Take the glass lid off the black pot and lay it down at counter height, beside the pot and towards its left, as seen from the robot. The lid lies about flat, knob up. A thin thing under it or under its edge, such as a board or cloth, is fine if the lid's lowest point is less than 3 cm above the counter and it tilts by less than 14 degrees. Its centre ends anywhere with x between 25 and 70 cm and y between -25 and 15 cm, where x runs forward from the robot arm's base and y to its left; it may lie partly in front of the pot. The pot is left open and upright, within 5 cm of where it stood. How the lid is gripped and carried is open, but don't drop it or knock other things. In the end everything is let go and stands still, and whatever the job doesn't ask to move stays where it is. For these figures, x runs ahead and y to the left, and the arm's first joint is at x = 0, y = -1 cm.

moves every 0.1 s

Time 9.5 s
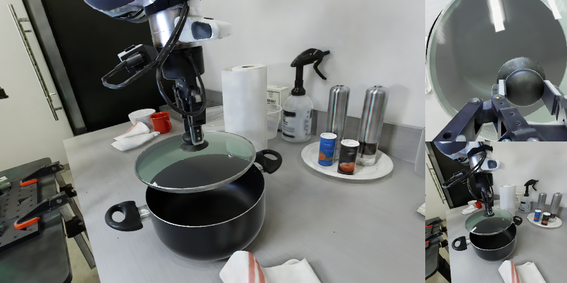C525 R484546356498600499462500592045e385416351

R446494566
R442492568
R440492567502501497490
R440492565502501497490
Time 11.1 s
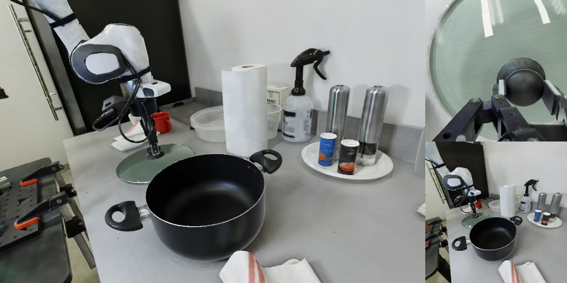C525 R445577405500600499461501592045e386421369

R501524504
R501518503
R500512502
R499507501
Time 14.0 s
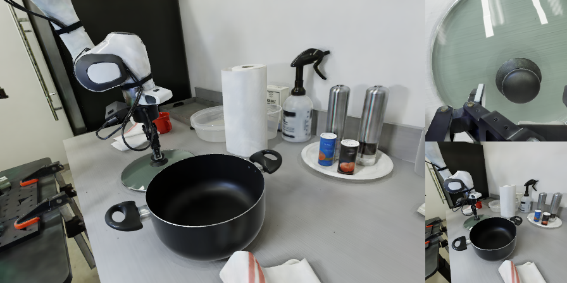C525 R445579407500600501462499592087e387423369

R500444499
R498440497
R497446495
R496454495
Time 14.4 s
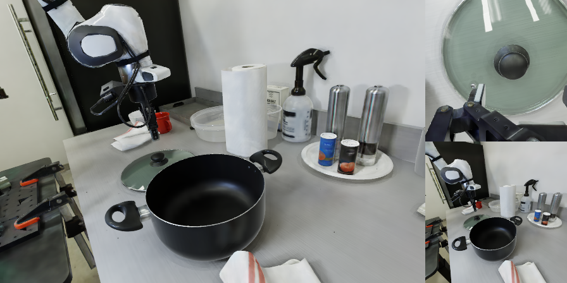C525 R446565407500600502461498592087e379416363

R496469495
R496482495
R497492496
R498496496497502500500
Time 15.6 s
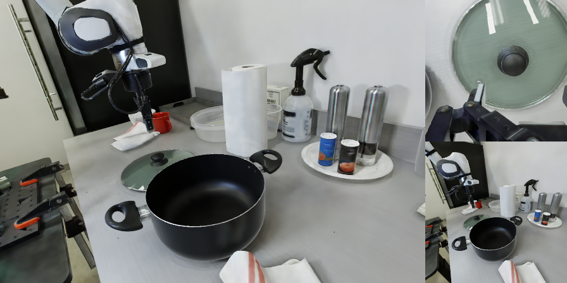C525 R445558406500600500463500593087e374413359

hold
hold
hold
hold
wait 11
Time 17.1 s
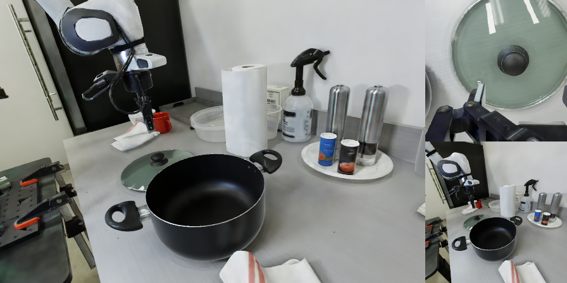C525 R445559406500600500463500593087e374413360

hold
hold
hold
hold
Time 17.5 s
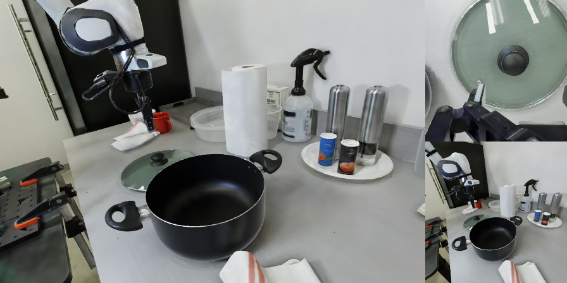C525 R445559406500600500463500593087e374413360

done
